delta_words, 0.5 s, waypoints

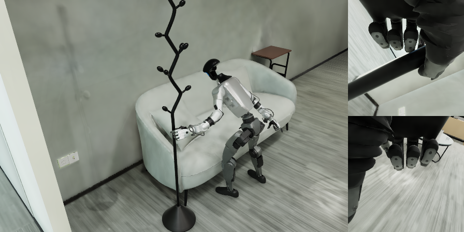R 784 1341 2081, -13 99 11, -86 -17 48, 91, tips -27 -51 133, -35 -166 122, -3 -86 83, 11 -90 81, 23 -97 75. L -45 1073 1692, -83 2 56, -56 2 -83, 11, tips 6 88 131, 7 114 134, 9 90 84, 21 93 81, 32 98 73. Camera 1915, -1 49 87, 100 3 0

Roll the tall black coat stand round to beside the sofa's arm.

R right 0 L right 5 away 20 cw 2 tipleft 1 close 11i500500500m500500500
